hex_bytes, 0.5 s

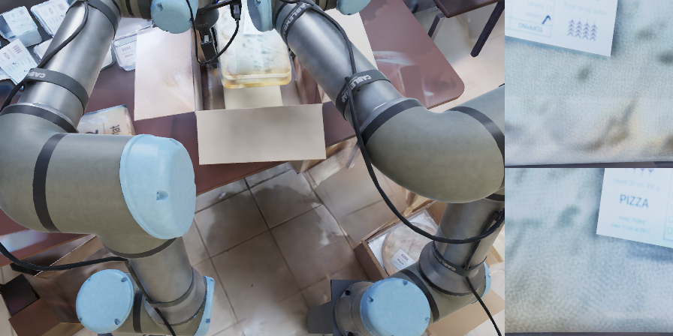R 84 763 661, -16 99 -5, -11 3 99, 87. L -93 760 639, 15 99 -1, 12 -3 -99, 87. Camera 1005, 0 92 39, 100 0 0

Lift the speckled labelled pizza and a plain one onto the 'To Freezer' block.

B3470A89E81D8187840004DD94578781480177A001
